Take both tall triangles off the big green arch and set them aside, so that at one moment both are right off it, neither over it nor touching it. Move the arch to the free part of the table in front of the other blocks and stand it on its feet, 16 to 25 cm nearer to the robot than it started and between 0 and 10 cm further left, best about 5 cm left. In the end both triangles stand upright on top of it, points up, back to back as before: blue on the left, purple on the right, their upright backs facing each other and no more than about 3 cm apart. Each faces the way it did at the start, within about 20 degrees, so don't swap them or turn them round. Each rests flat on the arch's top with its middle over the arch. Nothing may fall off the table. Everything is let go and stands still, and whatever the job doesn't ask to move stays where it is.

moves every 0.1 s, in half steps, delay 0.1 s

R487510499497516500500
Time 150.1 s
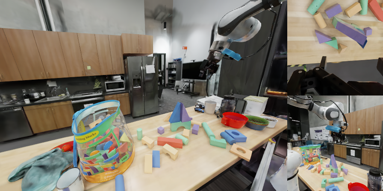C515 R598525412468594508415475454088e651456290

R474518501493532497500
R462526502492546496500
R456532504491554494500
R456534504491556494500
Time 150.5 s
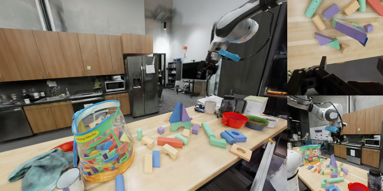C515 R595527412470595509409475468088e649455291

R459536505491558494500
R462534505489558495500
R462534505490558497500
R462532505492558496500
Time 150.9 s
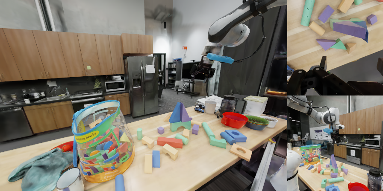C515 R588532412476596511403476495088e644454292

R462532505492558496500
R462534505491558494500
R462534505491558494500
R463534507491558494500
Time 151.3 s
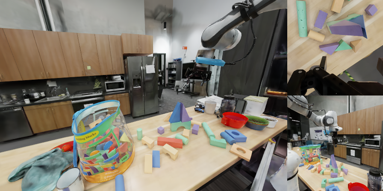C515 R582537411481597512405479524088e639453294

R463532510491558494500
R464530511491558494500
R463526514491558491500
R462526515491558491500
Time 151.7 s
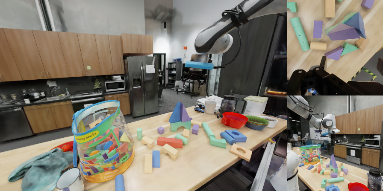C515 R576542411486598511415482550088e635452297

R460526516491558491500
R459526515490558493500
R460526516490558493500
R461526514490558493500
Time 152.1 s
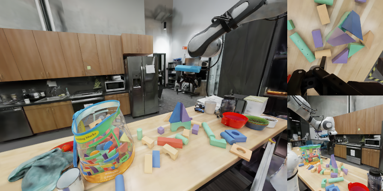C515 R570547411491599509433488573088e630452303

R462526512490558493500
R463524510490554493500
R469522508490548493500
R473516507490540493500
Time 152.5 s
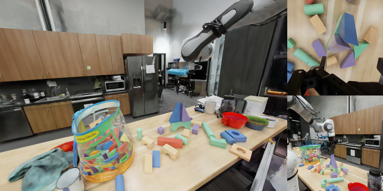C515 R563551412495600506455492589088e626452309

R485508506493528493500
R489504508494524495500
R490504507494522495500
R489504505494524495500
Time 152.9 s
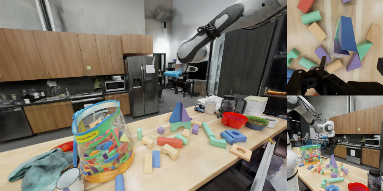C515 R560554412496600503468496595088e624452313

R488506504494524495500
R487506502493524493500
R490504503495518494500
R495500504496512495500
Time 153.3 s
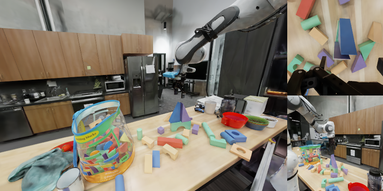C515 R558555412497600501479498598088e623453316

R498498504496506495500
R502494503498504494500
R502494503
R503494500
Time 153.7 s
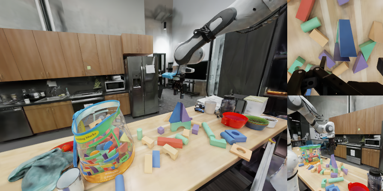C515 R557556412498600501481499598088e622453317

R503494500
R503496500
hold
hold
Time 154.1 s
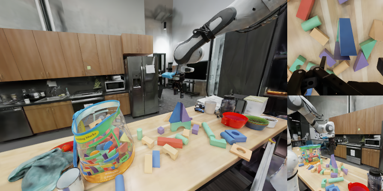C515 R558555412500600500482500598088e622453318

hold
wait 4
R497526500
R496556501501498502500
R494584502
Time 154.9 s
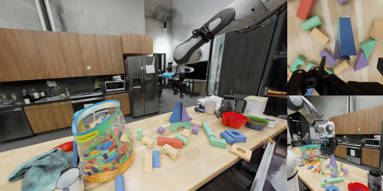C515 R558556412501600500483501598088e621453319

R492600503501496502500
R494596502
R492584503
R491568501
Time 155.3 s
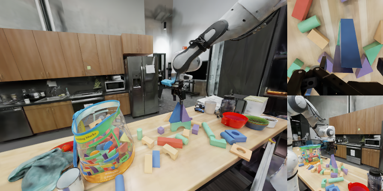C515 R557569413501600498481502598088e619454324

R493550500
R494530499505500504460
R496516498505500504460
R498506497505500504460
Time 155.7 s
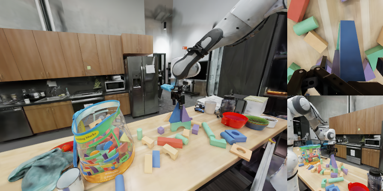C515 R556576413501600498481503598082e618456329

R498504497505500504460
R499504496504500502460
R501502494504500502460
R501500494503500500460
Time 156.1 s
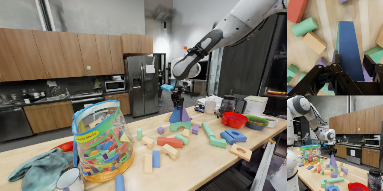C515 R556577413500600499481501598042e618456329

R502498496503500500463
R505494496502500499473
R506494498502500499473
R504496499500500500473
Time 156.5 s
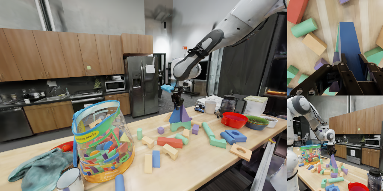C515 R556577413500600500481500598027e618455328

R503498500
hold
hold
hold
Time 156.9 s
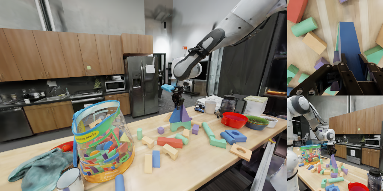C515 R556576413500600500481500598027e618455327

R494476499
R489452498
R489454498
R492462499
R495478496
R496490498
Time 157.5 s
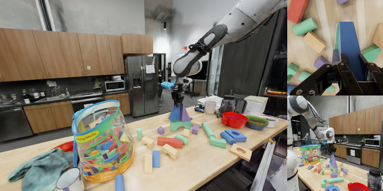C515 R555571413500600502480498598027e619455325

R496496498
R496498498
R494496499
R493498500
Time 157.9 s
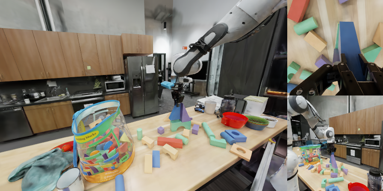C515 R556570412500600501480499598027e619454324

R493500500
R494502502
R496504501
R497506502
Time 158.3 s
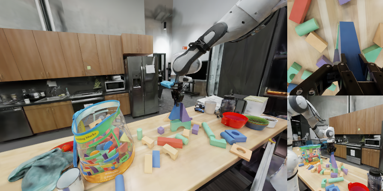C515 R555570412500600500481500598027e619454325

R498506501
hold
hold
hold
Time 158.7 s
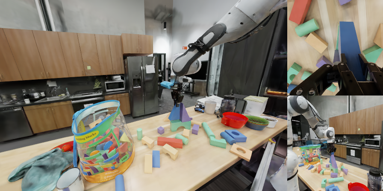C515 R555571412500600499481501598027e619455325

hold
hold
R478498518502504499490
R460498536502508499490
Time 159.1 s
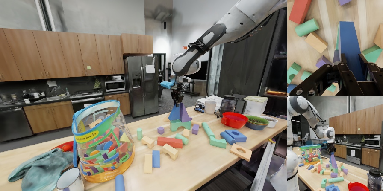C515 R555570413500600499481501598027e618455326

R440508553502514499490
R431522562500518497490
R443528558499516496490
R450550553499518496490
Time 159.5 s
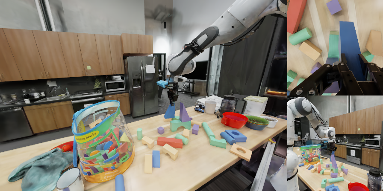C515 R547570418498600500485500599027e616457332

R457566550501518494490
R472554540501516494490
R481562531504512495490
R489560525505510496490
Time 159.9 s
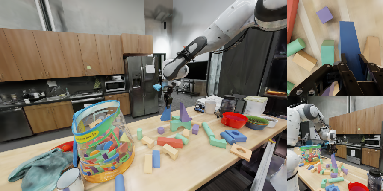C515 R541578423498600497491503600027e611462342

R494560522508508497490
R496554518508508497490
R497544517508506497490
R499536513506506498490
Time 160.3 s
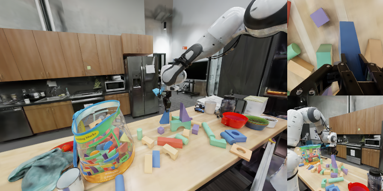C515 R539587425499600497494503600027e609465346

R499528513506504498490
R501524512506504498490
R501522512508504497490
R501522512508504497490
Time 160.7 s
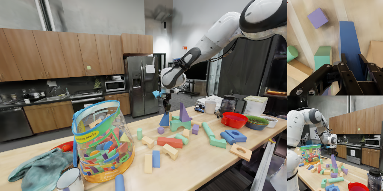C515 R539591425499600497494503600027e608467348

R501522512508504497490
R501520509508504497490
R501516509506504498490
R501510509506504498490
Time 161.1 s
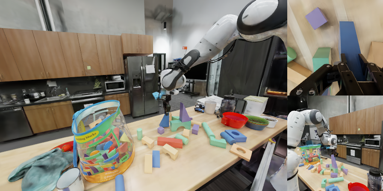C515 R539594425499600497494503600027e607468350

R503506510506504498490
R503502510508504497490
R501502509508504497490
R501502509508504497490
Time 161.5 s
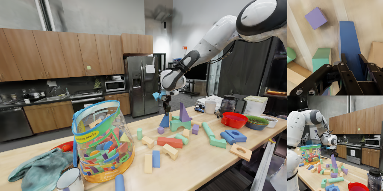C515 R539594425499600497495503600027e607468350

R500502507506502498490
R502502503
hold
R504502499
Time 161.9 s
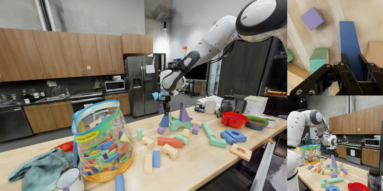C515 R539594426500600500496500600027e606468350

R503502498
R502500496
R502500496
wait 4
R502498499500500500531
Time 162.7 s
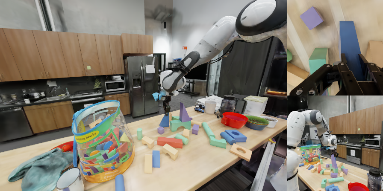C515 R539595426500600500496500600027e606468350

R502498499500500500531
R502496499500500500531
R502496499500500500522
R500496500500500500513
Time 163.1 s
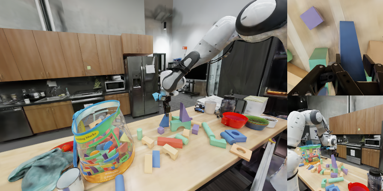C515 R539595426500600500496500600049e606468350

hold
hold
hold
hold
hold
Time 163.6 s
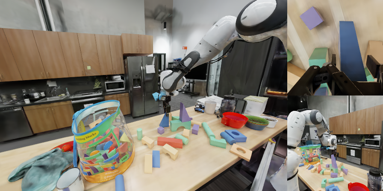C515 R539595426500600500496500600058e606468350

hold
hold
hold
R500472497498500501531
R500444497498500501531
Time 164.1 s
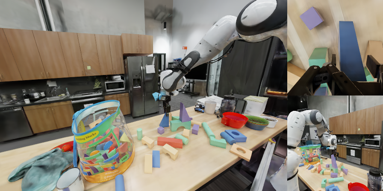C515 R539594426500600501496499600059e607468349

R502400496498500501529
R503368493497498500519
R514358485496494501510
R525362477496488501500
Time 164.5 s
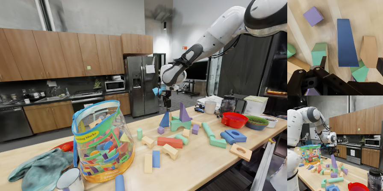C515 R540582427501600502497498600088e609464344

R552388460494486502500
R577410449494484502500
R592438443495484504500
R592456443495484504500
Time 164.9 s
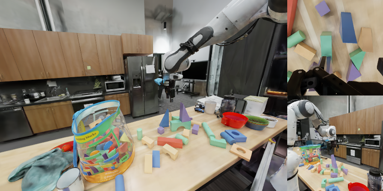C515 R547564423501600502491498600089e615458333

R582468446495486504500
R565476450497488502500
R540484464497492502500
R532488469497492502500
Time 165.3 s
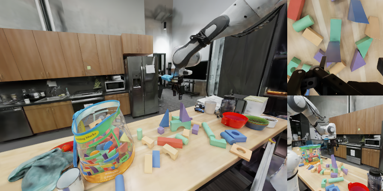C515 R559559416501600502486498599089e621454322

R527490476495494504500
R525490480495494504500
R523490484495494504500
R520490483495494504500
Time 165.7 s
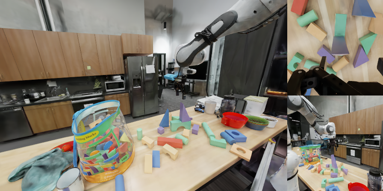C515 R563558414501600502485498599089e623453318

R518490484495494504500
R517490486495496504500
R517490486495496504500
R512490489495496504500
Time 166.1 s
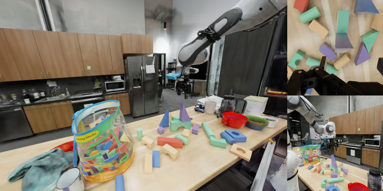C515 R565557413501600502484498599089e625452315

R506492491495496504500
R503494493495496504500
R499496496495496504500
R499498496495496504500
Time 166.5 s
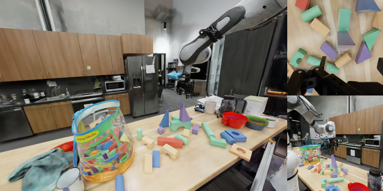C515 R567556412501600502484498599089e625452314

R498498497495496504500
hold
hold
R497496500
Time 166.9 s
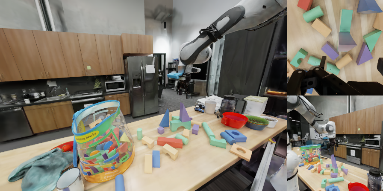C515 R567556411500600500482500598089e625452313

R496496501
R496498501
R497498502
hold
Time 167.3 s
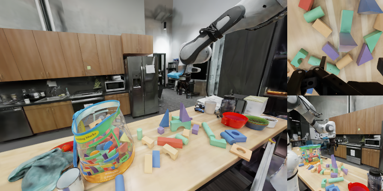C515 R567556411499600500482500598089e625452313

hold
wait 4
R498530501
R498556501
R498584501
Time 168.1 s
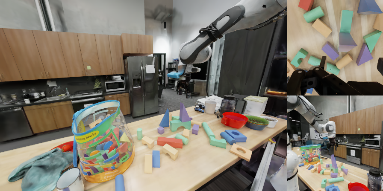C515 R567556411500600499482500598089e625452314

R498600504
R498598504
R499586506
R501572504
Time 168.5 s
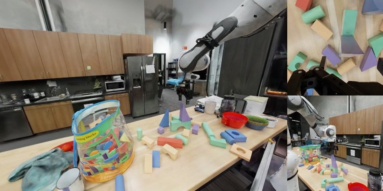C515 R567568411500600498482502598089e623453319

R501552504
R501534504506500498460
R501520504506500498460
R502512506507500500460
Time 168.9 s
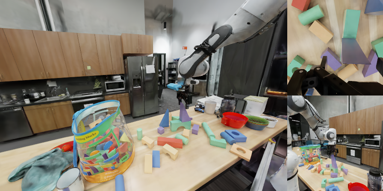C515 R567575410499600497482503598082e622454322

R502510506507500500460
R504510505507500500460
R504510505506500498460
R504508502506500498460
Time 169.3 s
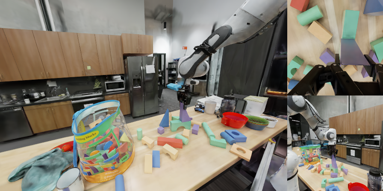C515 R566575411499600498482502598042e622454323

R503506500503500498463
R502504499503500498472
R500500500502500499472
R499498498500500500472
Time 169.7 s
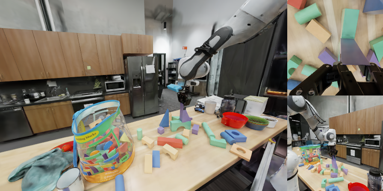C515 R567576411500600500481500598029e622454322

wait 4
R499474498
R500450500
R500452500
R500460497
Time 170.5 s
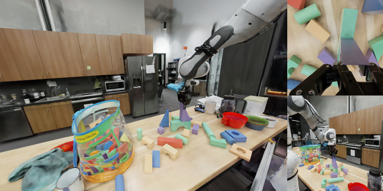C515 R567574412500600501481499598029e622453322

R501474494
R501486494
R501490494
R501492494
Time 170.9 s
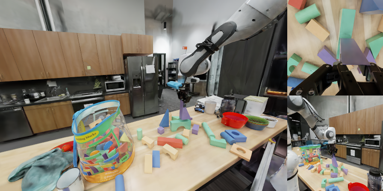C515 R567571412500600502481498598029e623453320

R500492497
R499492498
R497494500
R497496500
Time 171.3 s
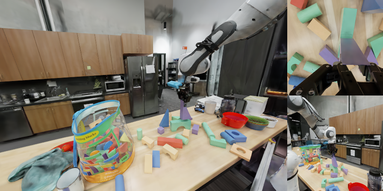C515 R567570411500600500482500598029e623453319

hold
hold
hold
hold
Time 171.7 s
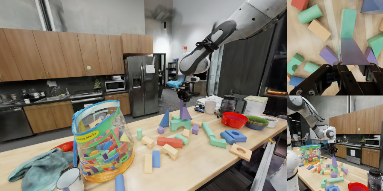C515 R567570411500600500482500598029e623453319

R493502473500500500490
R486502446500502500490
R480502418502504499490
R480502401502508499490
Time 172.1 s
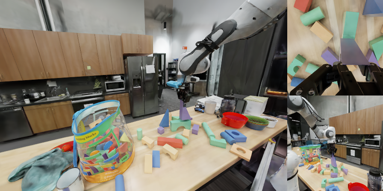C515 R564570407499600498481501598029e623453317

R481500395503510498490
R484498396504512499490
R487500396504512499490
R489500399504512499490
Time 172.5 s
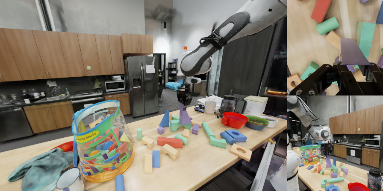C515 R560570394499600498483502599029e625452310

R489502399504512499490
R488502401506512498490
R488502401506512498490
R488502401506512498490
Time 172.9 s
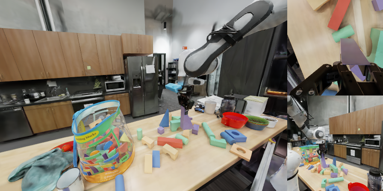C515 R556570380499600498486502599029e629452301

R488502401504512499490
R488500405504512499490
R488500405504512499490
R489502407506512498490
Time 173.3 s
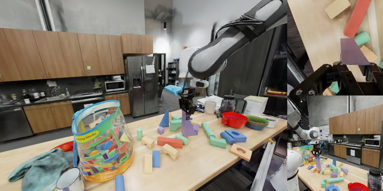C515 R552570365499600497489502599029e632453294

R488502408506512498490
R488510408506512498490
R489516409506510498490
R492520424506510498490
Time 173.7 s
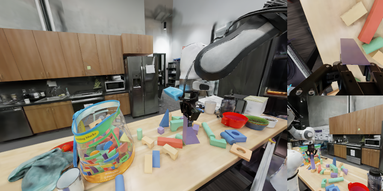C515 R549570350499600498492502600029e636454288

R493540436506508498490
R493558446506508501490
R495554466506508501490
R497566482506506501490
